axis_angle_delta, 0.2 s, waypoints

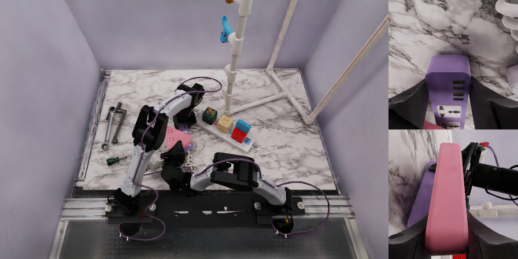R 252 115 78, 97 20 -10, 14 -16 98, 30. L 380 101 23, 14 26 -96, 25 -94 -22, 50. Camera -168 44 968, 49 0 -87, -1 -100 0

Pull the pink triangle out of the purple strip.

right position: 0.4 -1.0 3.6; rotation: 0.70 -0.28 -0.66 3.7; gripper: 0.0
left position: -0.2 0.1 -0.5; rotation: 0.16 0.99 0.01 0.7; gripper: 1.0
